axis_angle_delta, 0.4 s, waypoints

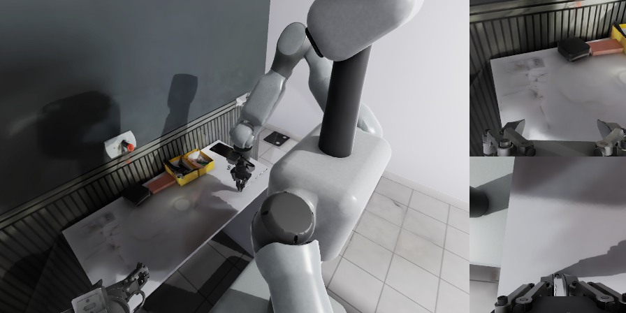R 351 -99 11, 0 0 -100, 99 14 0, 13. L 285 456 205, 73 -31 -61, -37 -93 3, 89. Camera -103 470 796, 51 -59 -63, -76 -66 1

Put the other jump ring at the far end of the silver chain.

right position: -0.1 0.0 -0.3; rotation: -0.38 0.57 0.73 0.5; gripper: 0.9
